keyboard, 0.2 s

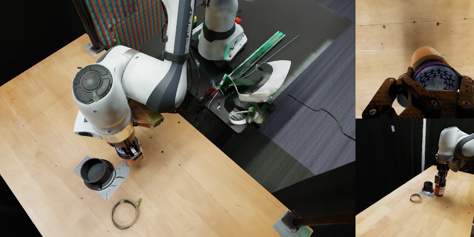R -145 654 225, -2 100 1, 66 2 -75, 71. Camera 785, 1 89 45, 100 -1 0

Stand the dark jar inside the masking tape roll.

> f1 x40
